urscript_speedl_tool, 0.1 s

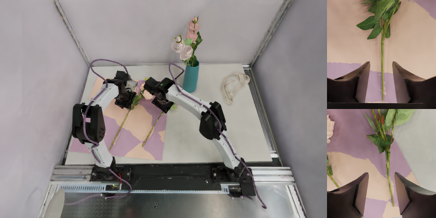R -24 847 515, 9 92 37, 79 16 -59, 46. L -228 877 538, 8 96 27, 93 3 -36, 40. Camera 962, -1 86 51, 100 2 0

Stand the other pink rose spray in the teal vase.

speedl(in_tool([-0.001, 0.005, 0.001, 0.00, 0.01, -0.03]), a=5) # right
rq_move(122) # right
speedl(in_tool([0.000, 0.000, 0.000, 0.00, 0.00, 0.00]), a=5) # left
rq_move(139) # left
